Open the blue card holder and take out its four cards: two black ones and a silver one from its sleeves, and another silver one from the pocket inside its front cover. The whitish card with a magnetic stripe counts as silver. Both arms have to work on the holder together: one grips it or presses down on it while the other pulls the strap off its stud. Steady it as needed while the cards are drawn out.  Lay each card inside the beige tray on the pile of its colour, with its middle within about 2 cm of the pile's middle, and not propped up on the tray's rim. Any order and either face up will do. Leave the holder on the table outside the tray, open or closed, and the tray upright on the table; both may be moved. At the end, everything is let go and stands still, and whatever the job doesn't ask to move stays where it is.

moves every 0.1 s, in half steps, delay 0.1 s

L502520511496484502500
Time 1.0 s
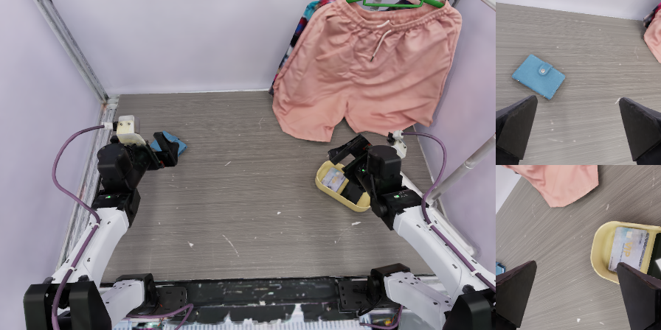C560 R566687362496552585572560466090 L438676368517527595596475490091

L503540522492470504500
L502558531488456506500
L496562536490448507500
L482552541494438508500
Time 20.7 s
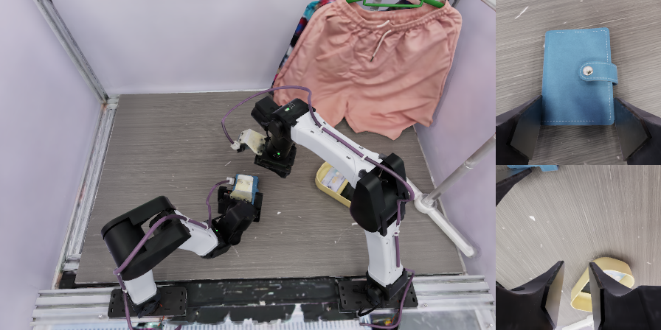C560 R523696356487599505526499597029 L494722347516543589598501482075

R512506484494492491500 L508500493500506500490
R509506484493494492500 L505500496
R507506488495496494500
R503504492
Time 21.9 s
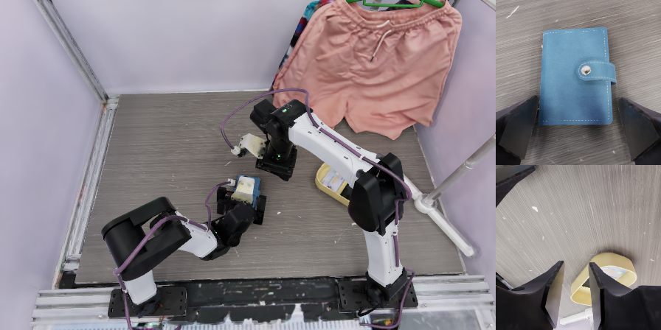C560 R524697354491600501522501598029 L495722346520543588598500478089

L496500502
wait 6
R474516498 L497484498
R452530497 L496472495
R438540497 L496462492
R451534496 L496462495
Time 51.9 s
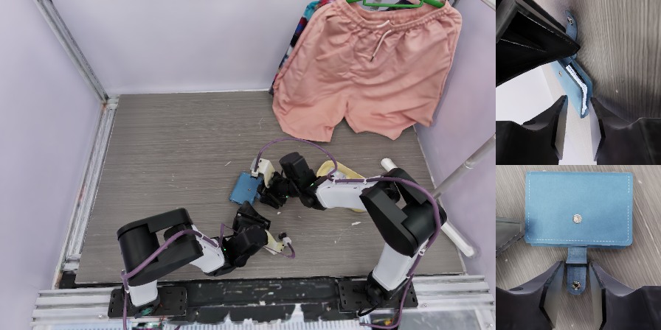C560 R508723349429565527536501593031 L498719339531546583482589457024

hold
R501500498500500500470
R501500498500500500470
R501500496498498499481
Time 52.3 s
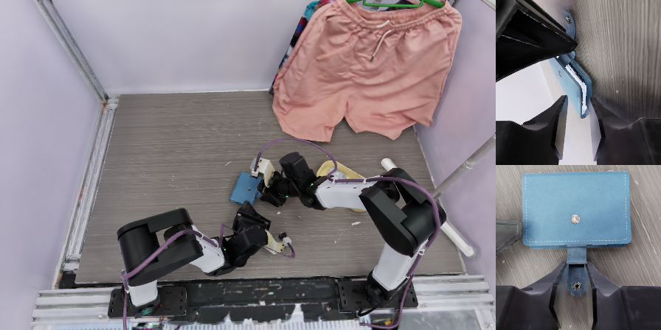C560 R508723350430565528537500593020 L498719339531546583483589457024

R501500496498498499482
R501500496498498499482
R501500496498498499482
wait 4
L503498510
L507496518
L509498524
L511504523
L508496516
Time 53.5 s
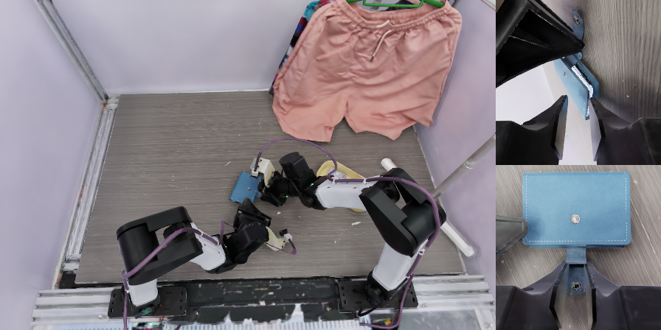C560 R508723350430565529537499593019 L499718341531546583484589457024

R498498496 L508486513
R496498495 L506476512
R496498495 L504468515
R496498495 L499464522497492483500
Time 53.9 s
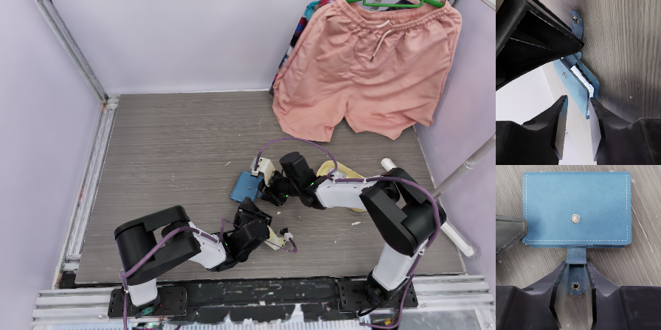C560 R508723351430566529538499593020 L499717342530548583482588456024

R496498495 L494468528492486470500
R496498495 L492470531489478457500
R495498494 L488470536486472448500
R493498492 L487472538486468445500
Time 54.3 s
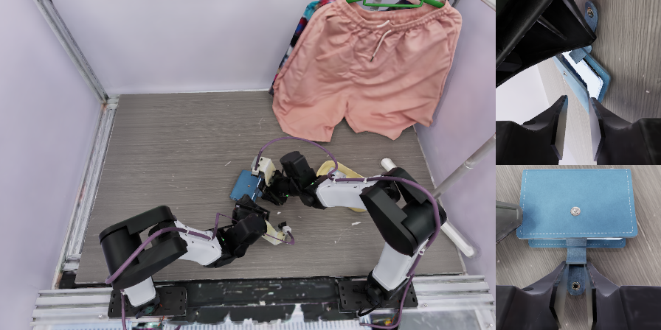C560 R509723351431566530539499592020 L498715343532549581492587451024

R492498491 L483472540486466445500
R493498490 L482474541486464445500
R491498488498494503490 L480474545486464445500
R491500486498494503490 L479474542487462443500
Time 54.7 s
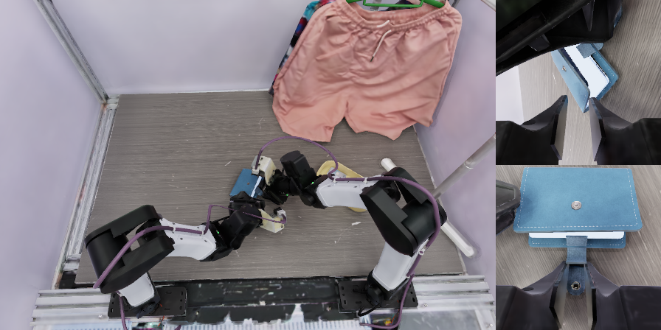C560 R509723352431566531540498592020 L496713345533550580513581444024

R489500485498492503490 L476474539487462443500
R489500482496492505490 L474476535486460445500
R489500482496492505490 L472476534486460445500
R489500482496492505490 L470478535487460446500
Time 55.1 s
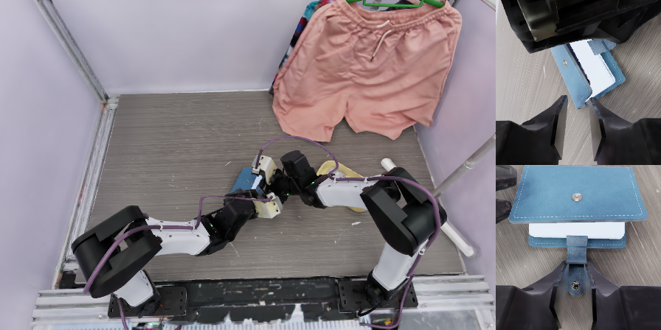C560 R510723352432566532540497591020 L494712347534551579542567439024

R487500481496492505490 L471480533487460446500
R487500481496492505490 L469482532487460446500
R487500481496492505490 L469486529489460445500
R487500481496492505490 L469488529489460445500
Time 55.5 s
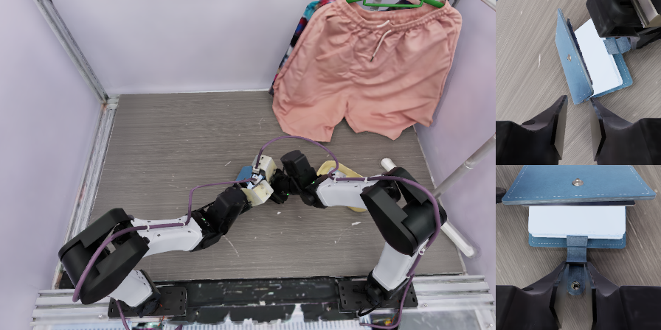C560 R510723353432566532541497591020 L490710348533551579564549441024

R487500478496490505490 L471490526487462443500
R487500478495490504490 L472494524487462443500
R487500478495490504490 L473496523487462443500
R487500478495490504490 L475500521486464445500
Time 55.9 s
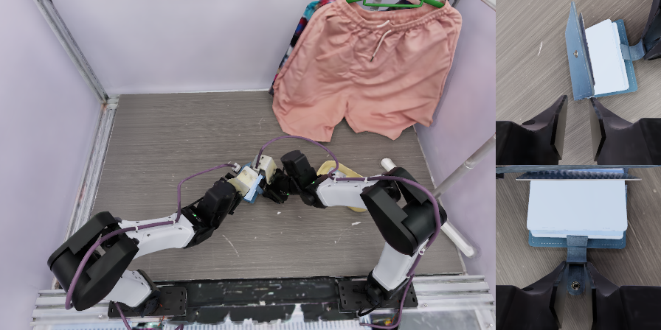C560 R510723353432566533541497591020 L487710350532551580582527449024

R487500478495490504490 L477502521486466445500
R487500478495490504490 L486500522478474459500
R487500478495490504490 L495498524470482470500
R487500478495490504490 L504494525461490482500
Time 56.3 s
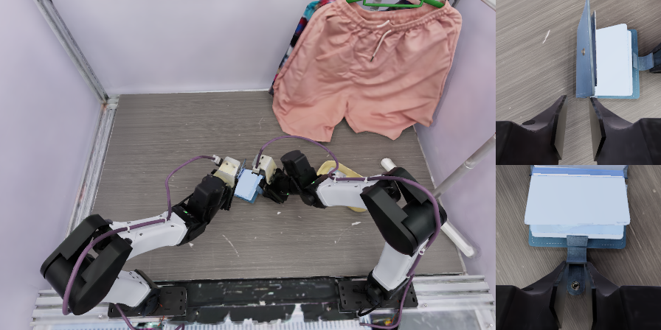C560 R510723353432566533541497591020 L483710351531553579592505461024

R487500478495490504490 L512492528457494488500
R487500478496490505490 L518492530454498491500
R484498478496490505490 L522492534455502494500
R484498478496490505490 L524492535458502494500
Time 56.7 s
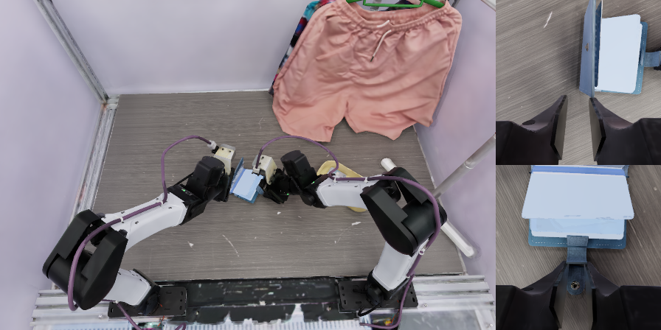C560 R510723353433566533541497591020 L480710353528571565593496464024

R484498478496490505490 L526490539463502493500
R484498478496488505490 L526494536473502493500
R484498478496488505490 L528496540474502491500
R484498478496488505490 L529494546477502491500
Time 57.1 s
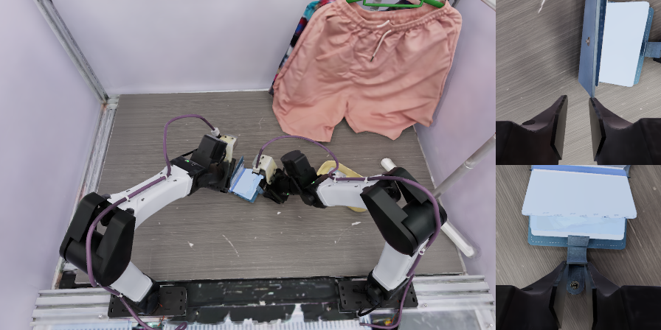C560 R510723353433566533542497591020 L480709353526585545593490465024

R485498479496490505490 L529494548482502491500
R485500479496490505490 L531494550495502489500
R485500479496490505490 L532494551507500488500
R485500479496490505490 L533494554515500486500
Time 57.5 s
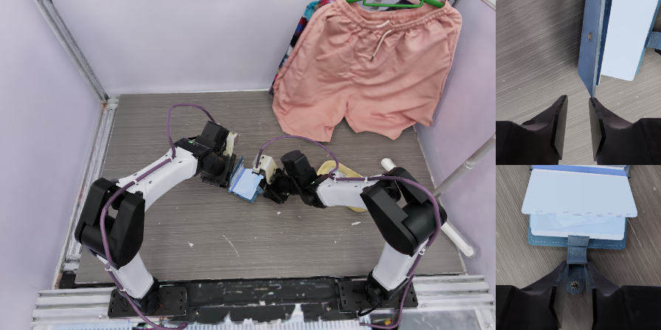C560 R510723353433566533542497591020 L480709353524592530593486467024

R485498479496490505490 L533494554517500487500
R485500479496490505490 L533494554517500487500
R485500479496490505490 L533494554517500487500
R485500479496490505490 L531494552518500486500
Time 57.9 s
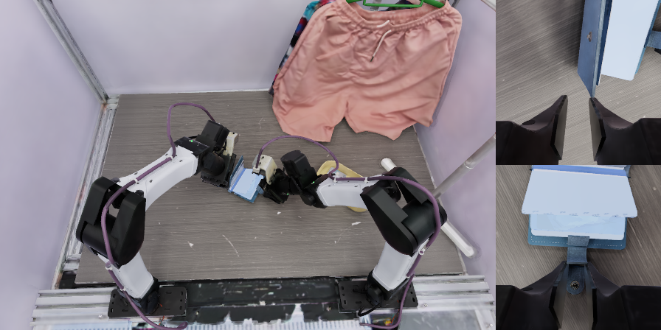C560 R510723353433566533542497591020 L480709353524593529593486467024

R485500479496490505490 L531494552519500487500
R485500479496490505490 L530494554519500487500
R485500479496490505490 L530494554519500487500
R485500479496490505490 L530494554519500487500
R485500479496490505490 L530492554519500487500
R485498479496490505490 L530492554519500487500
R485500479496490505490 L500500500500500500500
R485500479496490505490
R485500479496490505490
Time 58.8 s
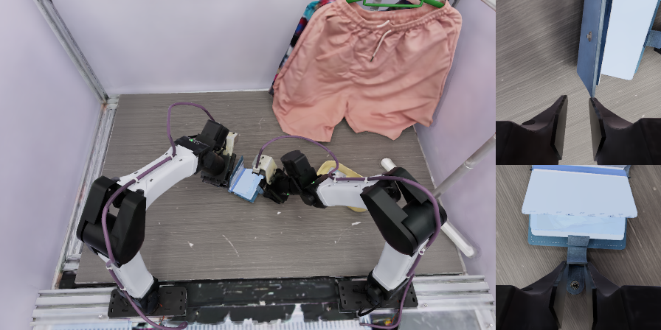C560 R510723353433566533541497591020 L479709352524593527593485467024

R487498481496492505490 L504498505
R489498485496492505490 L506498509
R491498486496494505490 L506498512
R491498486496494505490 L506498512
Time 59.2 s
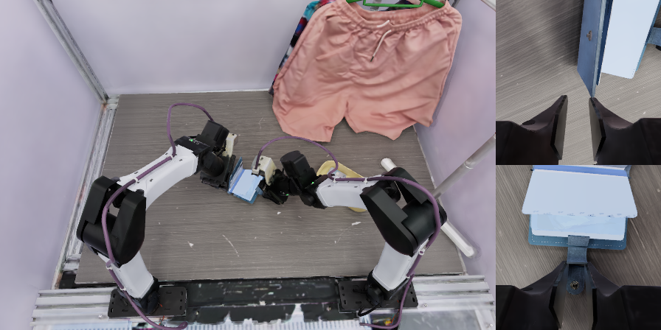C560 R510723352432566532540497592020 L479710351523594526593486467024

R491498486496494505490 L506484512512504494500
R491498486496494505490 L506470512517510490500
R491498486496494505490 L506456512523514485500
R489498487496494505490 L506446512529518481500
R493498490498496503490 L520456530525514483500
R495498494 L534470545518510489500
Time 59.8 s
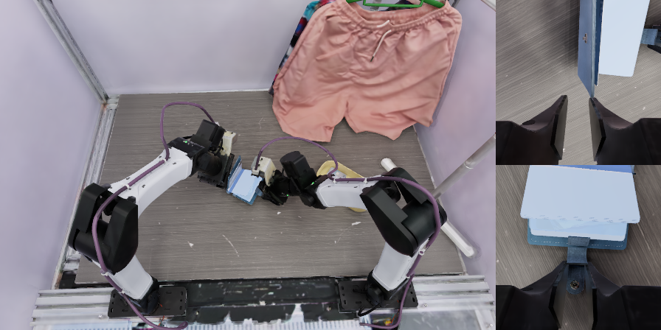C560 R509723351431566530539499592020 L479705352528591531591485462024

R497500498 L544488555512506491500
R497500498 L550490564510504493500
L550492564512504491500
R501508496 L543490554513502492500
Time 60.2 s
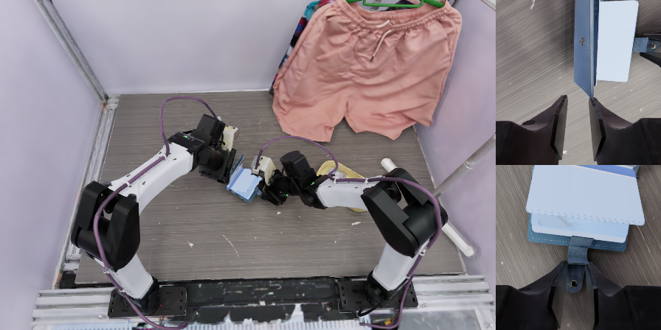C560 R508722351429564530539500592022 L480704355529591530590484460024

R502510497 L544490555515502489500
R504510495 L546492559518502489500
R504510495 L550492564518502489500
R504510495 L553492566521502488500
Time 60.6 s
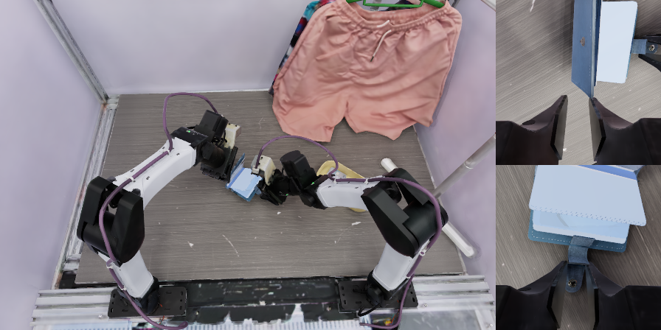C560 R508721351429564530539500592022 L481703356528592527590484460024

R504512495 L555492570521502488500
R505512494501496496490 L557494571522500487500
R506512495501496496490 L552496571522500487500
R508514493499496494490 L549496565522500487500
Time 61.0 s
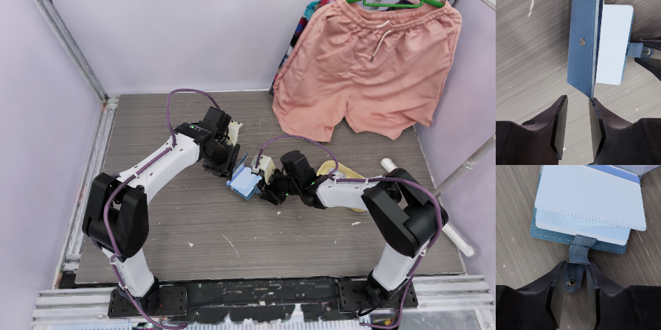C560 R507721351429563530539500592024 L482702357528592526590484459024

R508516493499496494490 L547498564522500487500
R508516493499496494490 L546498563523500485500
R508516493499496494490 L547498561523500485500
R508516493499496494490 L547500561525500486500
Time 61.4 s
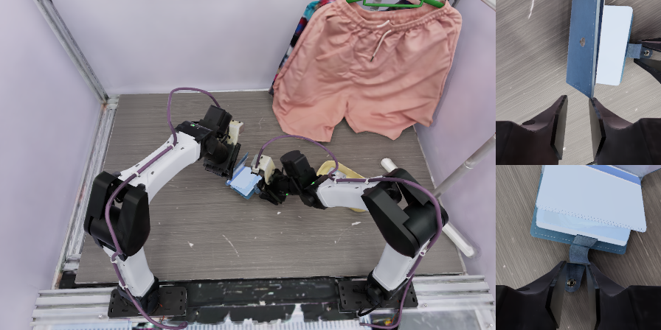C560 R507721351428563530539500592024 L483702357528593526590484459024

R508516493499496494490 L546498563525500486500
R508516493499496494490 L547500561523500485500
R508516493499496494490 L547500561525500486500
R508516493499496494490 L546500563525500486500
R508516493499496494490 L547500561523500485500
R508516493499496494490 L547500561523500485500
R508516493499496494490 L547500561525500486500
R508516493499496494490 L547500561525500486500
R508516493499496494490 L500500500500500500500
R508516493499496494490
R508516493499496494490
R508516493499498494490 L506500502
R508514493 L508500503
R506514495 L506500505
